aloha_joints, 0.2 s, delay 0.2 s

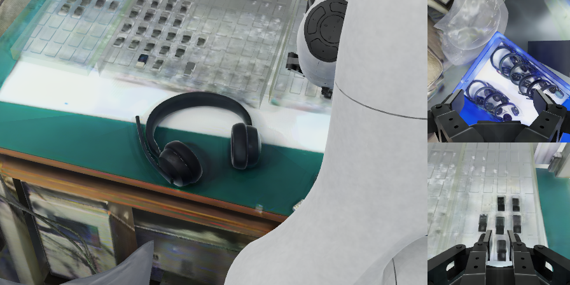R joints -33 21 -5 -128 -156 173 118, 443 -575 65, 44 -43 -79, -70 -71 0, 20. L joints -1 -41 0 -153 0 113 46, 335 244 312, 2 0 -100, -100 3 -2, 85. Camera -178 17 874, 56 -34 -76, -52 -85 0
[-0.009, -0.718, -0.009, -2.667, -0.005, 1.968, 0.797, 1.00, -0.574, 0.360, -0.092, -2.238, -2.726, 3.022, 2.055, 0.23]

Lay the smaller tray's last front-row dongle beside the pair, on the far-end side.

[-0.009, -0.718, -0.009, -2.667, -0.005, 1.968, 0.797, 1.00, -0.669, 0.358, -0.010, -2.250, -2.692, 3.002, 1.992, 0.23]
